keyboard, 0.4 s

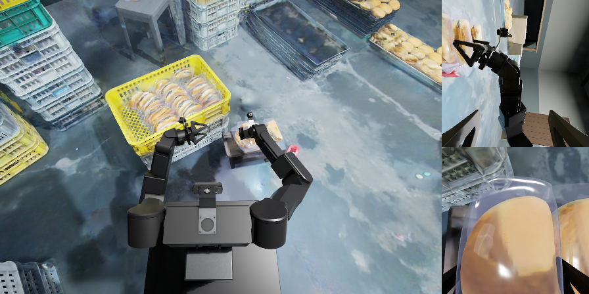R 145 1157 695, -26 87 42, 95 16 25, 82. L -82 964 594, 94 13 33, 10 -99 10, 68. Camera 1445, 0 89 46, 100 0 0

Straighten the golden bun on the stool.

R> x5
